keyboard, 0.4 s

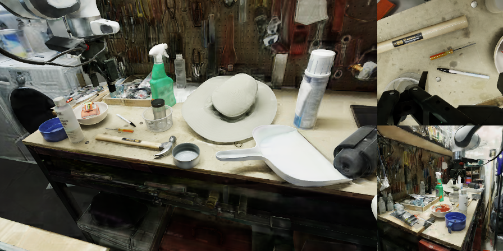R -297 273 645, -1 100 -2, -81 0 59, 88. Camera 453, -4 56 83, 100 6 0

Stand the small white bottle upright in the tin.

> a44 r8 s8 x1
